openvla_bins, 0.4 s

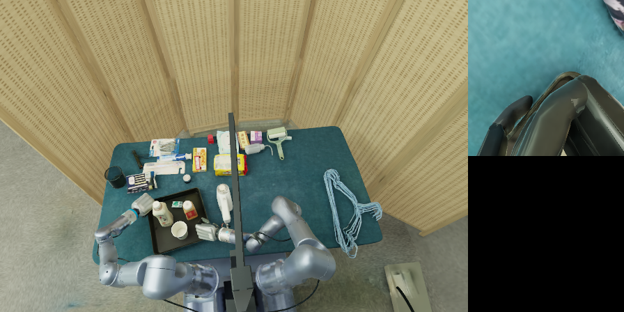R -122 339 1341, 4 11 99, -100 2 4, 33, tips -11 95 127, -22 125 148, -25 78 87, -35 84 69, -49 88 54. L -429 277 1381, -8 42 90, 55 -73 39, 32, tips -12 84 132, -1 113 158, 12 71 98, 28 78 86, 43 81 74. Camera 1336, -2 -53 -85

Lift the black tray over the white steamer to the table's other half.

139 98 86 129 127 128 108 128 128 128 128 128 128 128 128 128 128 128 128 128 128 128 115 104 84 128 128 128 106 128 128 128 128 128 128 128 128 128 128 128 128 128 128 128
